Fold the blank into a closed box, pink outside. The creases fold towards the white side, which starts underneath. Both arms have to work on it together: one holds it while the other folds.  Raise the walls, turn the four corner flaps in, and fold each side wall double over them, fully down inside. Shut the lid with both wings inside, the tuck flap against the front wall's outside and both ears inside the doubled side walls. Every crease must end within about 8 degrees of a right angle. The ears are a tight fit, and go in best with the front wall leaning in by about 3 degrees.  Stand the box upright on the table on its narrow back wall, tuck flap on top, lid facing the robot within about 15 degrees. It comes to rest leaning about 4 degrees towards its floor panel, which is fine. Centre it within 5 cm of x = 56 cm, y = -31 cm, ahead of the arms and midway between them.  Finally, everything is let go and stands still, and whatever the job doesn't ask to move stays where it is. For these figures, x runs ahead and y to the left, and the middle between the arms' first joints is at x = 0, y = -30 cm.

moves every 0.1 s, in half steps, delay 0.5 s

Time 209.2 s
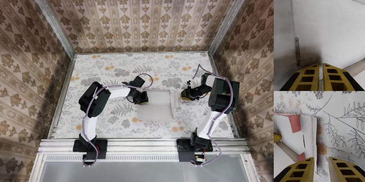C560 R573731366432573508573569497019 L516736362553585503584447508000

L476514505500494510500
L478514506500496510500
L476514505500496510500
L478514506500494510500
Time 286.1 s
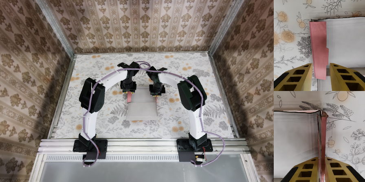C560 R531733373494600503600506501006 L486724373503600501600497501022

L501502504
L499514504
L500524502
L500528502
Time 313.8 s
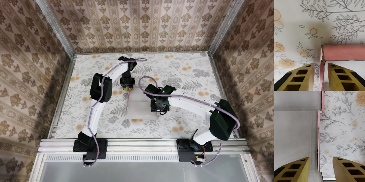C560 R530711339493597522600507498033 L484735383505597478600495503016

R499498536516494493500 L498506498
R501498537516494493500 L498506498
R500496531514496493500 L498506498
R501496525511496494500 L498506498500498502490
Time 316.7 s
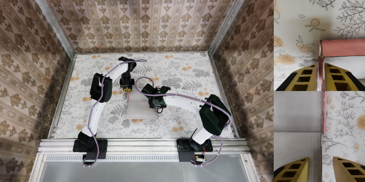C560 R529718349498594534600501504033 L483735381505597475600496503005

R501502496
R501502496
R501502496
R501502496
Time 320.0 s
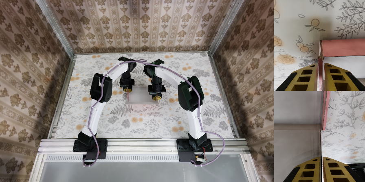C560 R530716355499596470600502503002 L483735381505597475600496503005

R499500496
R499498496498500502523
R499498496498500502523
R501500496498500500516
R506498501
R507498504503500495500
R507498504503500495500
R507498506503500495500
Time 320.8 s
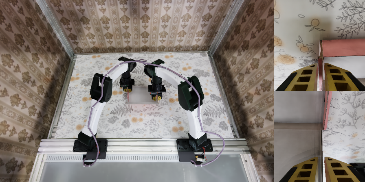C560 R529716354496595468600505503023 L483735381505597475600496503005

R507498506505500495500
R505484526515502497500
R505470548523502497500
R516470544529500510486
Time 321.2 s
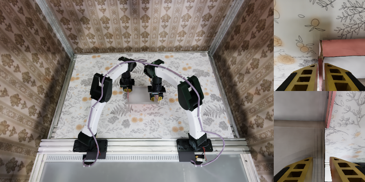C560 R529716354496594467600505503023 L483735381505597475600496503005

R530480533528496522486
R545490519528494532493
R540484522536490544500
R527480530541486551500
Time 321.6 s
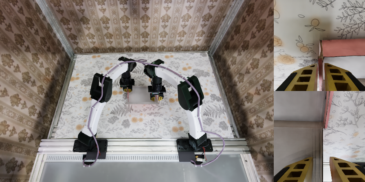C560 R529714357498596471600504504020 L483735381505597475600496503005

R516482532542484555500
R501490527541482557490
R489494516541480557490
R480494510543480560500
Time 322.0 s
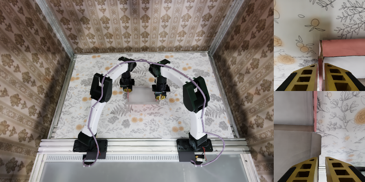C560 R538715356492597476599509504010 L483735381505597475600496503005

R476490509545480560500
R477488514547482561500
R476486516549482561500
R475484513551482561500
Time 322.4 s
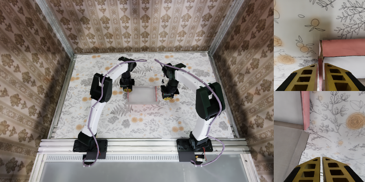C560 R544716355473595486595528510000 L483735381505597475600496503005

R477482514551480561500
R477478512551480561500
R479476512553480562500
R471474512553480560500
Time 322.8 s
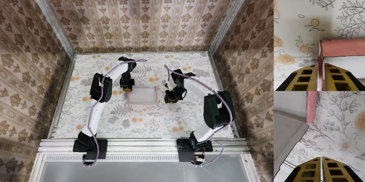C560 R545719350453588493586547518000 L483735381505597475600496503005

R465470513552482557500
R460466516552482555500
R460466516552484554500
R464464515552484554500
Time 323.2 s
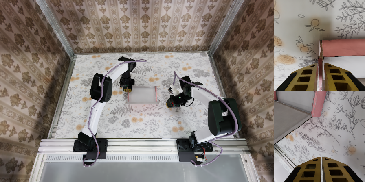C560 R545722346432573500570565528000 L483735381505597475600496503005

R465466511552484554500
R467466512550484553500
R468470508548484553500
R475468511541488541500
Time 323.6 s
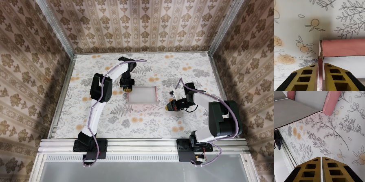C560 R542723343420560503556574538000 L483735381505597475600496503005

R485464515537492530500
R473460521532494523500
R462466517527496518500
R455470511521496517500
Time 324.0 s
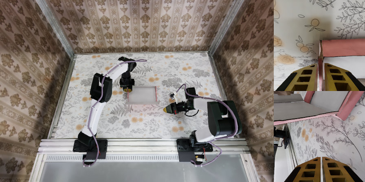C560 R538724342410542506540578548000 L483735381505597475600496503005

R463470511518496514500
R470470518518500512500
R474474517518500510500
R473478511516500509500
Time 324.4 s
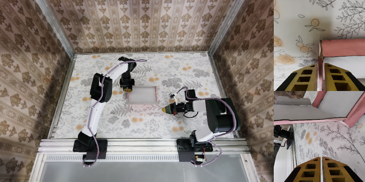C560 R536723343407535508533576555000 L483735381505597475600496503005

R475478511514500509500
R475480511514500509500
R475480511515500507500
R478480510517500508500
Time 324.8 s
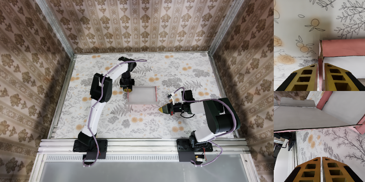C560 R530722343406532507531576557000 L483735381505597475600496503005

R484480509517500508500
R490480508515500507500
R492480509514498509500
R493480507514498509500
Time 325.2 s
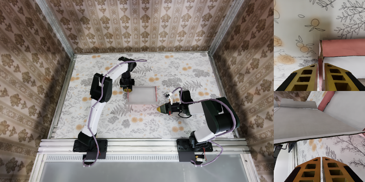C560 R528722343406532507531577556000 L483735381505597475600496503005

R493478507516496509500
R493478505517496508500
R493478505515496507500
R493480503513496507500
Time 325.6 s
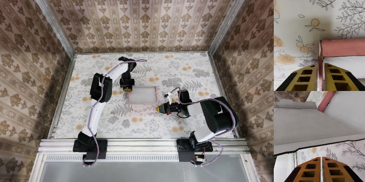C560 R527722343406533508531577556000 L483735381505597475600496503005

R495480505513498507500
R495482503511498506500
R497484504507498506500
R498488502505498503500
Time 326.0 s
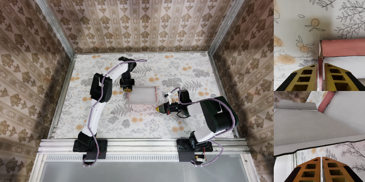C560 R526722344406532509531576557000 L483735381505597475600496503005

R500492502
R500496502
hold
hold
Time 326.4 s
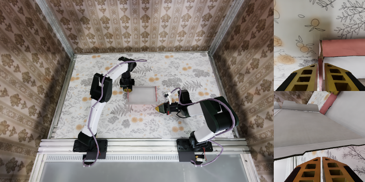C560 R526720344405529509528574561000 L483735381505597475600496503005

hold
R526502501
R553504499
R574504497
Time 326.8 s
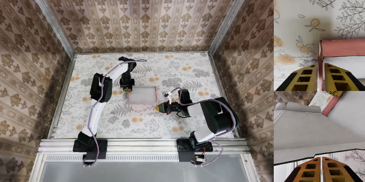C560 R526719344405528509528574562000 L483735381505597475600496503005

R581504494
R552504484498492500500
R524504474496490499500
R506504473478498498538
R503498484466510497538
R503492496458520496524
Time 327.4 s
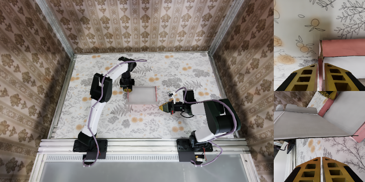C560 R537718347405529513530572563000 L483735381505597475600496503005

R505490505453526492500
R505496505445528489500
R507500506441530488500
R507500507442532486500
